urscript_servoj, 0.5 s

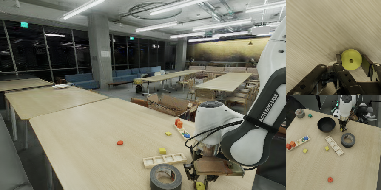R joints 10 -3 3 -165 -4 163 65, 344 87 13, 0 0 -100, 74 67 0, 36. Camera 189 554 508, 69 -68 -26, -71 -71 -1
servoj([0.1785, -0.0548, 0.0610, -2.8770, -0.0717, 2.8396, 1.1418])
rq_move(146)

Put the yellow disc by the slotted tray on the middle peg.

servoj([0.1883, -0.2478, 0.0438, -2.8649, -0.0307, 2.6327, 1.0791])
rq_move(194)
